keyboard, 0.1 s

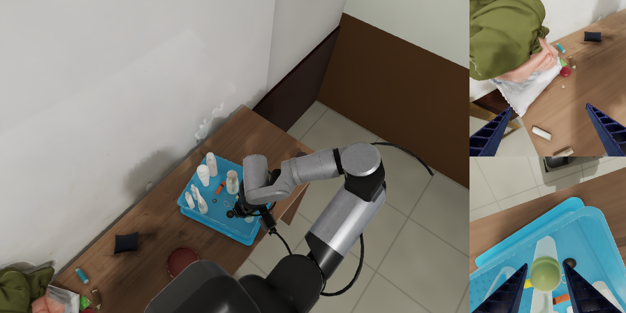R 33 992 350, 0 100 0, -84 0 -54, 53. L -485 859 -167, -26 59 77, 94 0 33, 103. Camera 1063, -1 87 50, 100 2 0

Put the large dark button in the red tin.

R> r7
